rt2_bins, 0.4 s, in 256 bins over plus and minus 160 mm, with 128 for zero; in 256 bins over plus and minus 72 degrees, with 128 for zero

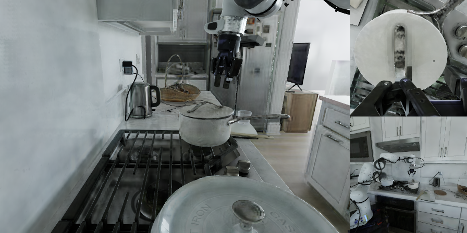R 665 21 268, 2 14 -99, -92 40 3, 47. Camera 284 690 391, 63 -71 -31, -74 -67 1

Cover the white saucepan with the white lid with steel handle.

1 128 128 128 128 128 128 116
